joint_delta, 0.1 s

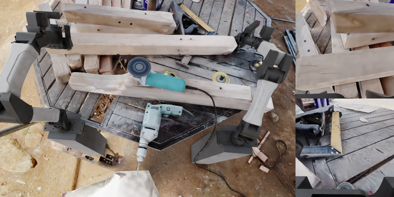R joints -15 149 115 -3 -54 -32, 625 -483 12, 66 66 -35, 71 -70 2, 46. L joints 0 73 71 -41 -1 0, 339 443 214, 74 2 -67, 1 -100 -1, 74. Camera -214 6 901, 41 2 -91, 7 -100 1

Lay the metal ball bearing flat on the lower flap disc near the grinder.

R501502498507501504499
